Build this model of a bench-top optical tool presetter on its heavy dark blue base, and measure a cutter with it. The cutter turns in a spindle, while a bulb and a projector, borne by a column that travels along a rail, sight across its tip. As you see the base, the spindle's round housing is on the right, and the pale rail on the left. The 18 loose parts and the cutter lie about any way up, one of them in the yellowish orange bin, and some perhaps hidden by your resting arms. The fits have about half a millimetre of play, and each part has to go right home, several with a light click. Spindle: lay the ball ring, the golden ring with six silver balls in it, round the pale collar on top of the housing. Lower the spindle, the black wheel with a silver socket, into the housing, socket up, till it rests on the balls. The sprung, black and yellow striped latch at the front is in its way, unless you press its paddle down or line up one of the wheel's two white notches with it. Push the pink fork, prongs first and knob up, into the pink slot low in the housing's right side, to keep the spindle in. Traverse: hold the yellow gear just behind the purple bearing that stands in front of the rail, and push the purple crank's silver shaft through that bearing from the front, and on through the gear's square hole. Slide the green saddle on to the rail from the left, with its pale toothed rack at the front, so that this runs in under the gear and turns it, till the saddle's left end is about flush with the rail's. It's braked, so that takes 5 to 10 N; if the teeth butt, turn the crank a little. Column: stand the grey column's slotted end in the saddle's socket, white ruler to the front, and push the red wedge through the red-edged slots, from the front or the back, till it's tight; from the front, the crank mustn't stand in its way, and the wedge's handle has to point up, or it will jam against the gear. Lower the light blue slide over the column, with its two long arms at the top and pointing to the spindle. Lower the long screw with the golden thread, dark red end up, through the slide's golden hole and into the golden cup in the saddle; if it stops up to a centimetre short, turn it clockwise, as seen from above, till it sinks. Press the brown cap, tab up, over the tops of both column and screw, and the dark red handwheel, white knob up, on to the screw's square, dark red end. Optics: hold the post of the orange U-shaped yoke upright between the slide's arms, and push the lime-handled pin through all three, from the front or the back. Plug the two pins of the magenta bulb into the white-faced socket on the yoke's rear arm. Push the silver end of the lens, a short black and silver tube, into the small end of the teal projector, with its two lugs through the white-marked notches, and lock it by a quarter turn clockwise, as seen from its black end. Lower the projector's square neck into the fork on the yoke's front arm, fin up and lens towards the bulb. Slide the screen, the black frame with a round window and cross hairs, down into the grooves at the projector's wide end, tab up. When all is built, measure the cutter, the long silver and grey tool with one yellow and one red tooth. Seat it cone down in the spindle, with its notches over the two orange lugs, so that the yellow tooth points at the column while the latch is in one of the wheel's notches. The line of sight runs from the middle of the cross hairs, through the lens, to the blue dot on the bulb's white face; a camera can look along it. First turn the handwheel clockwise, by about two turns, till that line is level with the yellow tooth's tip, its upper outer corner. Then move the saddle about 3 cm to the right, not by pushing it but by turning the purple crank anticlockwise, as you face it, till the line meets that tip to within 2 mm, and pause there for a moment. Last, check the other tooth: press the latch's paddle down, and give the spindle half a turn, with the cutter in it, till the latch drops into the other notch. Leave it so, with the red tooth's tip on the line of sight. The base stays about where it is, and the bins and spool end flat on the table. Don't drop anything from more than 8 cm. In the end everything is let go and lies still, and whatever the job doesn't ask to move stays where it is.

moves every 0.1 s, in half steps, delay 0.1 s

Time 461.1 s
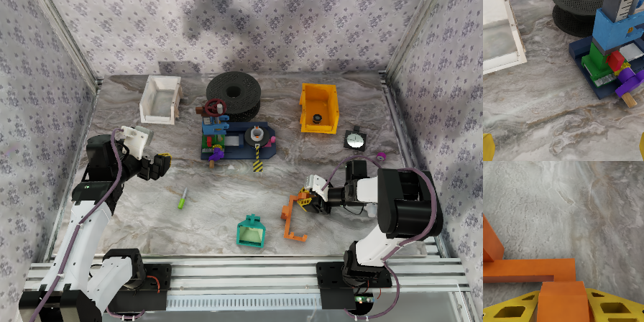C560 R540737353414548519519497598020 L433688368533560573591500459083

R500498500500500500489
hold
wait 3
R500494500 L515518489492498497490
R500490500 L528536479485496496490
